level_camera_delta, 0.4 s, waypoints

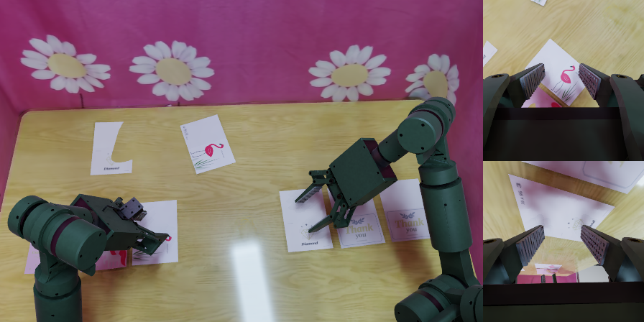R 141 898 339, -50 85 -17, 34 1 -94, 61. L -183 877 303, 28 92 28, 71 0 -71, 59. Camera 929, 0 89 46, 100 0 0

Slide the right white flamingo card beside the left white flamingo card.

R510479503500500500499 L500500500501499499501
